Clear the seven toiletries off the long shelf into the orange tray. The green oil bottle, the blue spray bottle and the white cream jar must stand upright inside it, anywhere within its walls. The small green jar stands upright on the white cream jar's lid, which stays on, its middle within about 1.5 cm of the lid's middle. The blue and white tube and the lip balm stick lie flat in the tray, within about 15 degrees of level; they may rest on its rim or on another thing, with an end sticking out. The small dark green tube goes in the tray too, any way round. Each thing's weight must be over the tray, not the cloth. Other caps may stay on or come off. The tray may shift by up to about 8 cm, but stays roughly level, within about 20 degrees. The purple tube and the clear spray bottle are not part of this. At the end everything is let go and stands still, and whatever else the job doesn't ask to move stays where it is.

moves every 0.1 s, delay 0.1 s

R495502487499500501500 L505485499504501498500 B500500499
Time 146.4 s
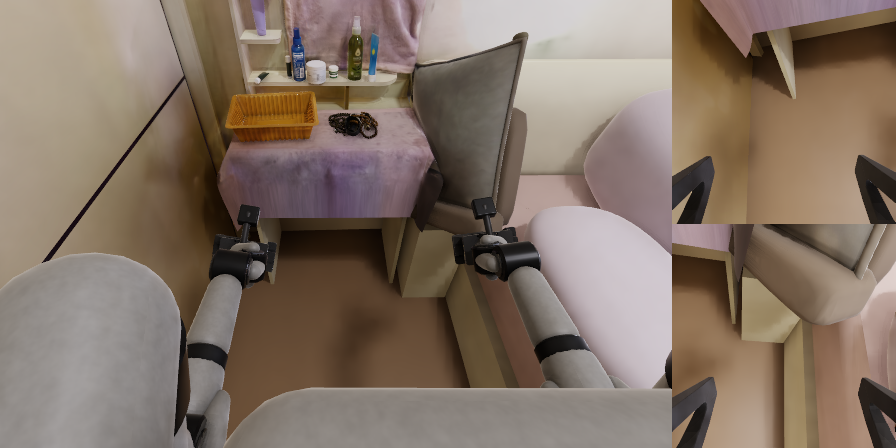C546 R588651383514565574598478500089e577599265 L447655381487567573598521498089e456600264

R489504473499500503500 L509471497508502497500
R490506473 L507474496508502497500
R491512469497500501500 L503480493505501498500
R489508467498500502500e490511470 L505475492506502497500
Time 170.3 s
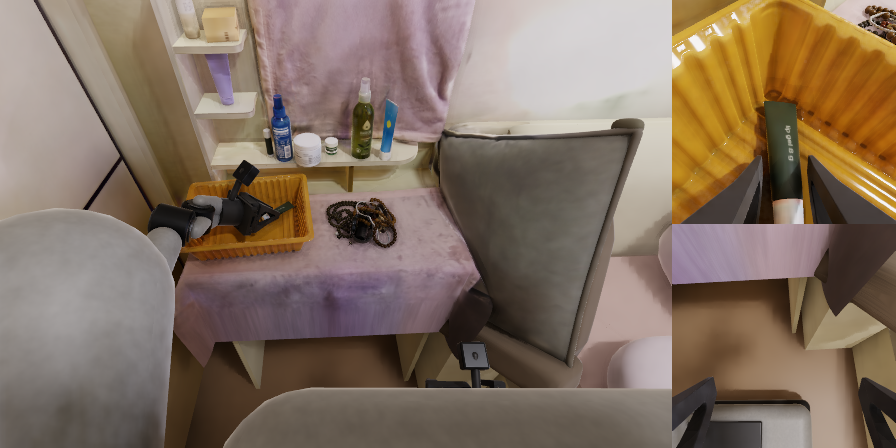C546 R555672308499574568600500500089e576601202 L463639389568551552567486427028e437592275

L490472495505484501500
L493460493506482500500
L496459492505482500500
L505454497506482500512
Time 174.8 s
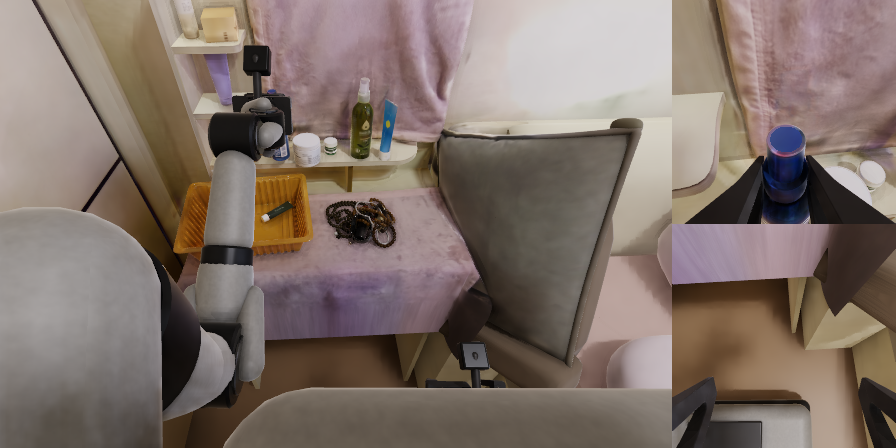C546 R555672308499574568600500500089e576601202 L466583409504530595600500496026e465598286

L498495494
L501496496
L501498498
L501497499
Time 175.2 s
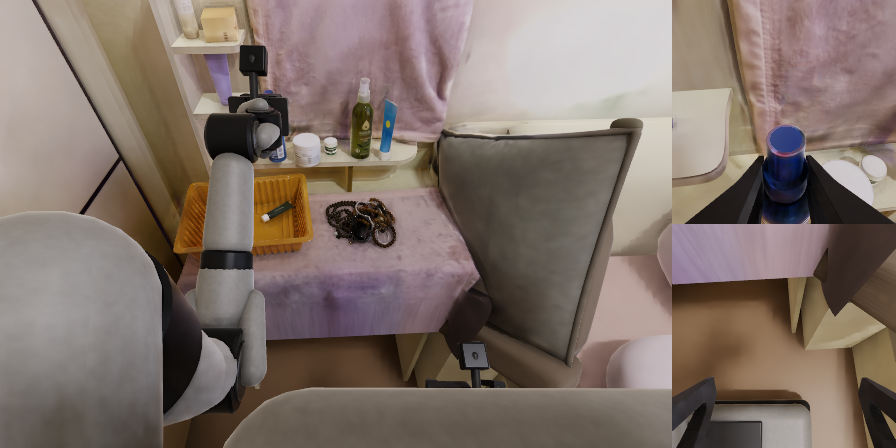C546 R555672308499574568600500500089e576601202 L465583407503531595600500497025e465599285

L501497499
L501497499
L501498499
hold
hold
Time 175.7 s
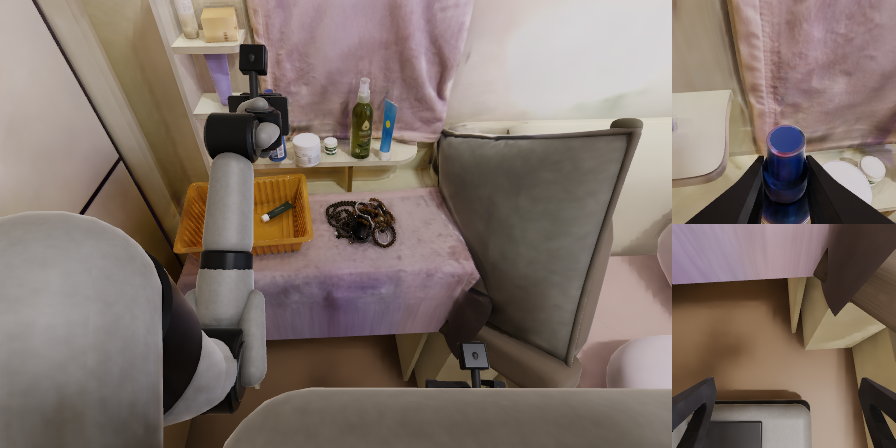C546 R555672308499574568600500500089e576601202 L465582407503530595600500496025e465599284

hold
L490505490
L481511480500499500490
L480513482
L479521486
L476518487
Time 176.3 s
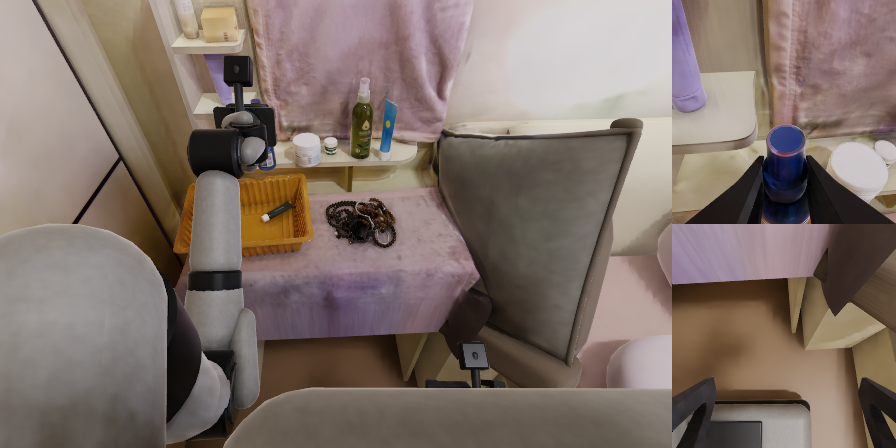C546 R555672308499574568600500500089e576601202 L459586401503530595600499497025e463602279

L468516486501498501490
L482511491
L485513492
L479514491
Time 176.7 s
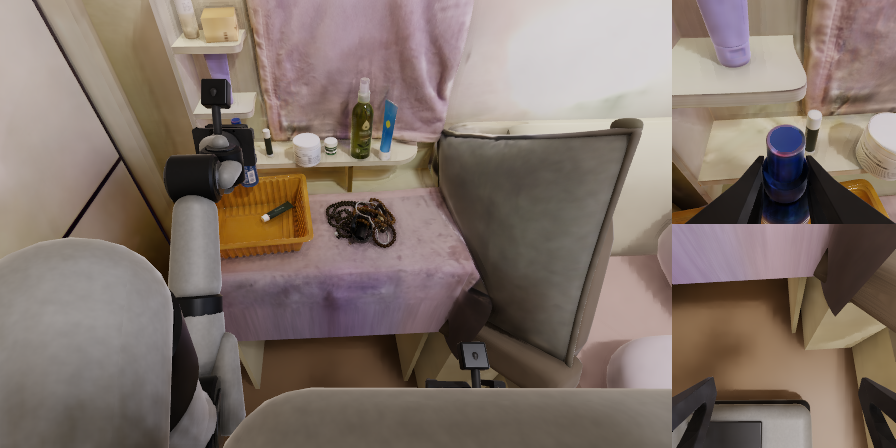C546 R555672308499574568600500500089e576601202 L450592396501531595600499499025e460605272

L468517488
L481514492
L485516494500499500490
L482518494
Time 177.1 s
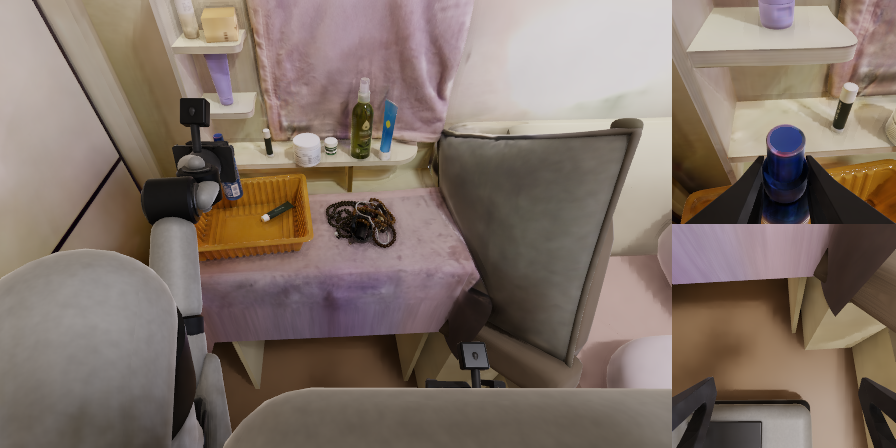C546 R555672308499574568600500500089e576601202 L441598392501530595600500500025e457607267

L477521492
L481523492
L490518496
L493513498
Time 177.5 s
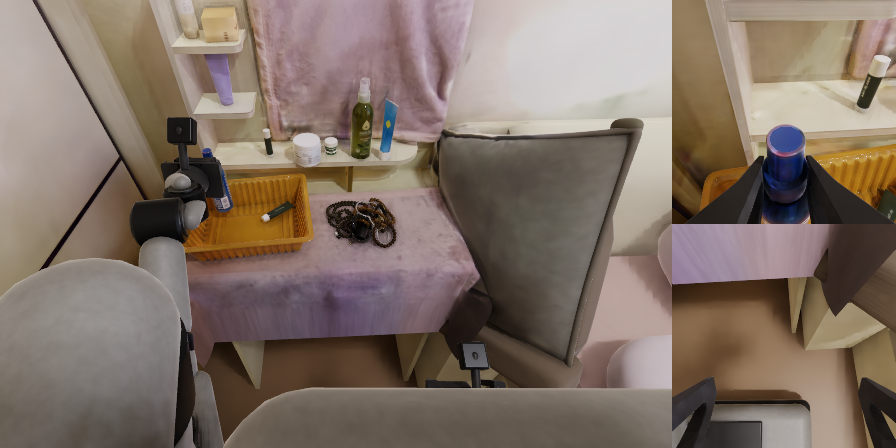C546 R555672308499574568600500500089e576601202 L434605389500530595600500500025e456609263

L495512499
L495512499
L495510499
L495508499
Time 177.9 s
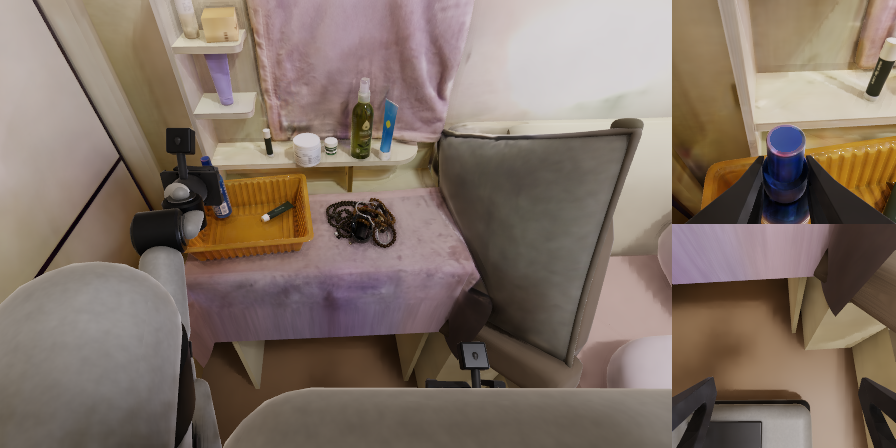C546 R555672308499574568600500500089e576601202 L433609389500530595600499500025e456609261

L495507499500499500490
L495507499
L495508499
L496506499
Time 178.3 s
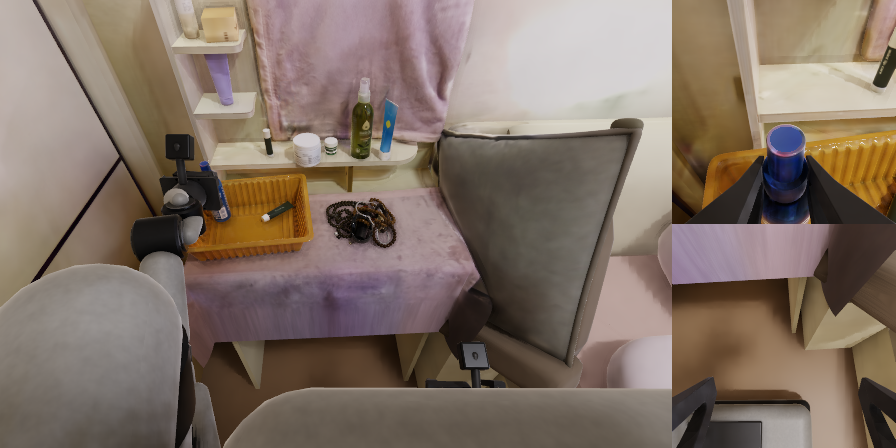C546 R555672308499574568600500500089e576601202 L432612389500530595600499500025e456609261

L497504500
L498502500
L498503500
L497503500
L497503500
